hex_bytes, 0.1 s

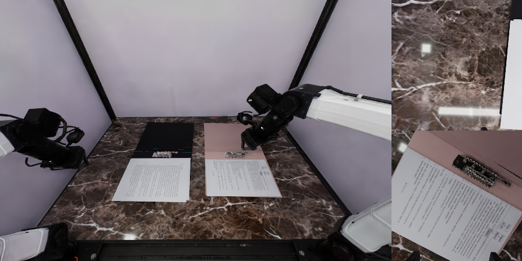R 203 397 385, -16 94 30, 89 1 45, 57. L -431 434 327, -3 94 35, 100 0 8, 38. Camera 582, -1 64 76, 100 1 0

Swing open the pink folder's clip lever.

7FB8007FE800800800656800800800800800800998
